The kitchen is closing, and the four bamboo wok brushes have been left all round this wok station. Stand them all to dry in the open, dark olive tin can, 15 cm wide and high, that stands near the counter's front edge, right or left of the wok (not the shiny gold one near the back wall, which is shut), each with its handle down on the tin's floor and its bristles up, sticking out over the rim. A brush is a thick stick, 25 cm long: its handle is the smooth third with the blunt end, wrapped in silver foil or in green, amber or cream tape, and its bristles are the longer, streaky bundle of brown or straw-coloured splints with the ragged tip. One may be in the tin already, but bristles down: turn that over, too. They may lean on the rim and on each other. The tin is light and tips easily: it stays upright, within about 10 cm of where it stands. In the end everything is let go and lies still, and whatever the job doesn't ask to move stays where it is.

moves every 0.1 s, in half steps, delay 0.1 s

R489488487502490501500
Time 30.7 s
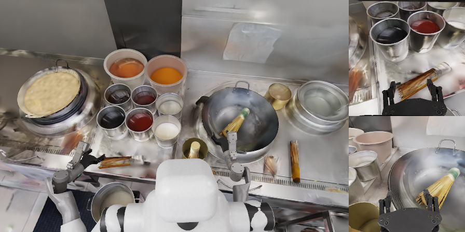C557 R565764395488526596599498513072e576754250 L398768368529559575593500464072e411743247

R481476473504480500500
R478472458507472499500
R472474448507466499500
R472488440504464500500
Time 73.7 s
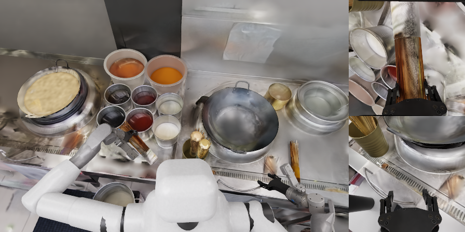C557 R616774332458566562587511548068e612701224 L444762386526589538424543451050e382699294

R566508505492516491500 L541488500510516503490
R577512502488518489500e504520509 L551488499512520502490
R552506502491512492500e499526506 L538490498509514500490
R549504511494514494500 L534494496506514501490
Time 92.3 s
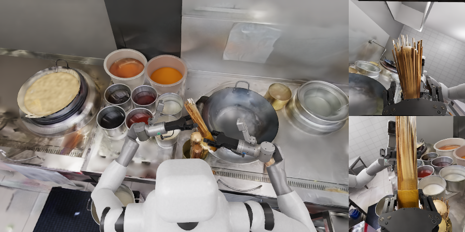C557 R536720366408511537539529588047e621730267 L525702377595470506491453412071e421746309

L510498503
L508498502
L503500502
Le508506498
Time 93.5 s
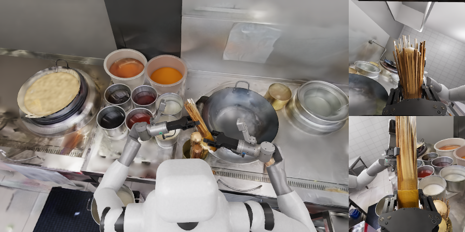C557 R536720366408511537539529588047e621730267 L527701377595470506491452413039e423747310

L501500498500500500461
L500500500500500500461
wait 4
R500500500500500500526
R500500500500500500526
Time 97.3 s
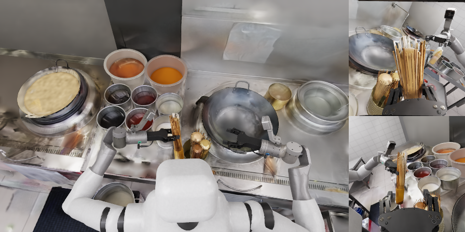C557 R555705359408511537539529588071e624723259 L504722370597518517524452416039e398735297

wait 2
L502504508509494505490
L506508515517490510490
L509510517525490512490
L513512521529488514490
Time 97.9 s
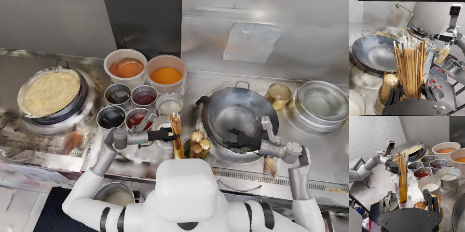C557 R555705358408511537539529588071e624723259 L505723373595521524530461413039e398735296

L522514522532484513490
L529512518533484512490
L545520509529484510490
L558524507528482507490
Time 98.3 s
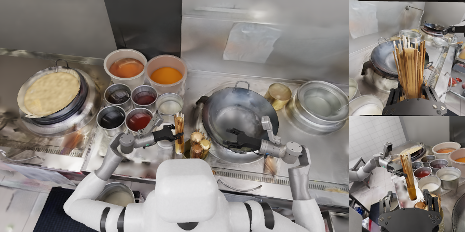C557 R555705358408511537539529588071e624723259 L509726379588523541544486411039e400737295

L562532492519488499490
L556536486510492494490
L534554492504494498490
L515566497
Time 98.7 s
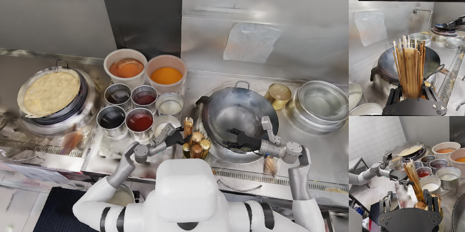C557 R555705358408511537539529588071e624723259 L519733379584516552553499415039e406743293

L502576504
L500576504e511516476
L499578506e515516478
L499552506
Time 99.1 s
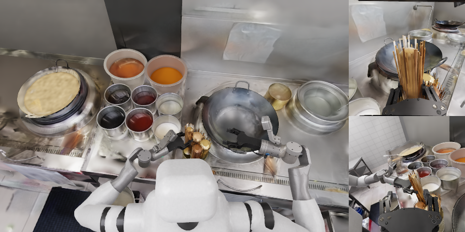C557 R555705358408511537539529588071e624723259 L520747380584516552553499415039e407746289

L500552504
L501562507
L501578507
L500554504
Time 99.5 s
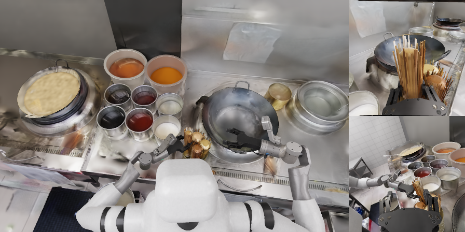C557 R555705358408511537539529588071e624723259 L520759381584516552553499415039e409748287

L501544503
L500542504
L501546503
L500538504e516512493
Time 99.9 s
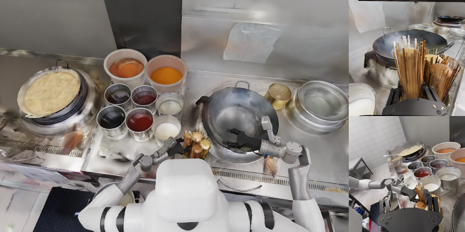C557 R555705358408511537539529588071e624723259 L520768382584516552553498415039e411749287

L501530503
L498522503
L498518503
L499516502
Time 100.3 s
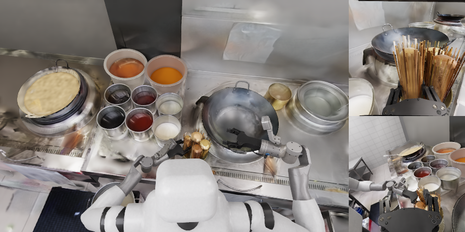C557 R555705358408511537539529588071e624723259 L520774382584516552553498415039e413751286

L499510502
L499510502
L501512503
L501512503
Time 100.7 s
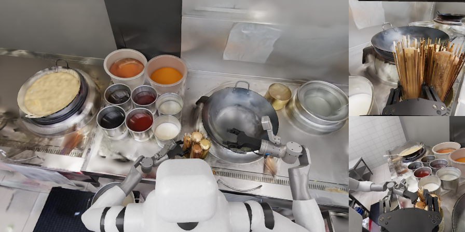C557 R555705358408511537539529588071e624723259 L520776383584517552553498415039e414751286

L499512502
L499506502
hold
hold
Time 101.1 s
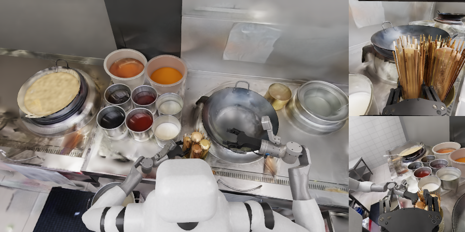C557 R555705358408511537539529588071e624723259 L520778383584517552553498415039e414751286

hold
L499500502500500500516
L499500502500500500516
L500500500500500500514
L500500500
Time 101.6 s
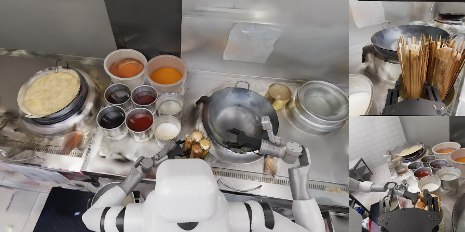C557 R555705358408511537539529588071e624723259 L520778383584517552553498415052e414751286

hold
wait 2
L477496484
L450490470
L438492460
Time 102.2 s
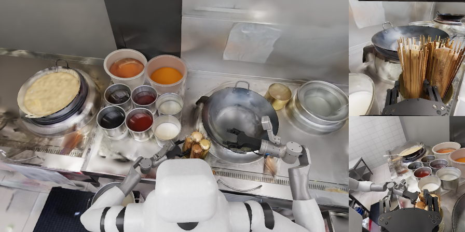C557 R555705358408511537539529588071e624723259 L517776381584516552553498415054e412750285

L457494471
L459474470
L449450464
L452456471
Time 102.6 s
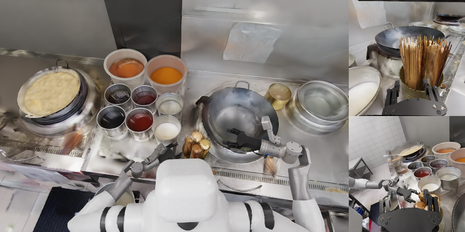C557 R555705358408511537539529588071e624723259 L507772375584516552553497415054e403744278

L468470480e474474474
L486486488e491490483
L497496494
hold
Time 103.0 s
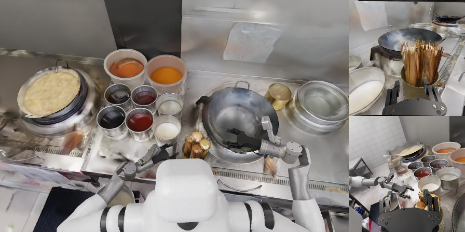C557 R555705358408511537539529588071e624723259 L501766371584516552553498415054e398739274

hold
hold
hold
hold
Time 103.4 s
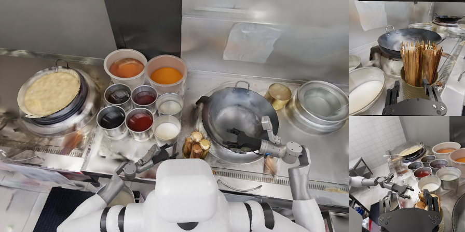C557 R555705358408511537539529588071e624723259 L501766371584517552553498415054e397739274

hold
hold
hold
hold
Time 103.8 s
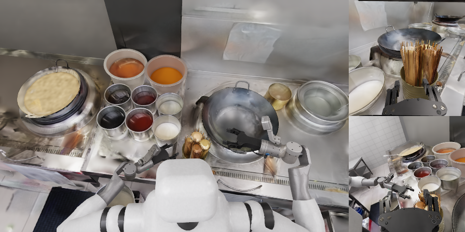C557 R555705358408511537539529588071e624723259 L501766371584517552553498415054e397739274

hold
hold
hold
hold
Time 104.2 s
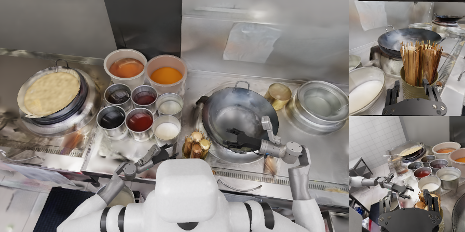C557 R555705358408511537539529588071e624723259 L501766371584517552553498415054e397739274

done
